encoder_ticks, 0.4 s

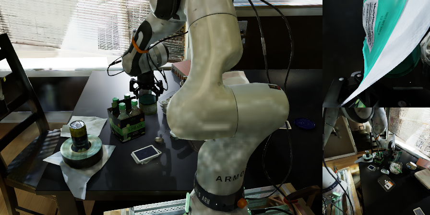R joints -1 45 9 -100 -20 150 -136, 681 82 76, 13 -5 -99, -36 -93 0, 88. Camera -491 229 772, 83 -15 -53, -18 -98 -1
2034,2558,2153,911,1823,3755,497,88

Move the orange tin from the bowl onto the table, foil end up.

1990,2442,2170,825,1872,3700,516,88
